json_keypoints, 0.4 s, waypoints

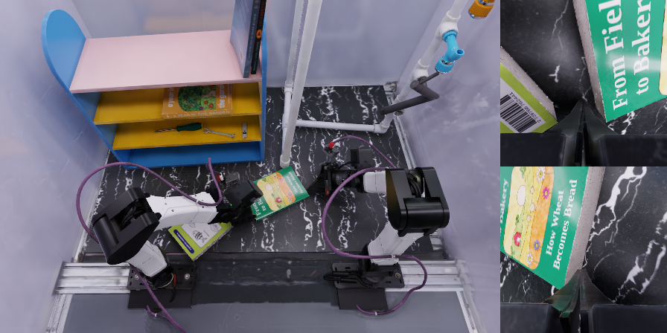R 283 -165 25, 31 80 -51, 52 -59 -61, 0. L 181 46 19, 41 -20 -89, 22 -93 31, 0. Camera -181 18 963, 51 2 -86, 0 -100 -3
{"right": {"points": [245.4, -261.6, 86.1, 277.8, -159.5, 31.0, 288.2, -171.4, 18.8]}, "left": {"points": [131.9, 69.7, 125.5, 183.3, 36.4, 21.9, 179.0, 55.0, 15.7]}}

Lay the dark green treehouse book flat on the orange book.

{"right": {"points": [233.3, -254.1, 82.6, 262.9, -149.8, 30.2, 272.9, -161.2, 17.1]}, "left": {"points": [139.9, 52.9, 137.1, 195.7, 11.2, 38.9, 191.5, 29.1, 30.9]}}
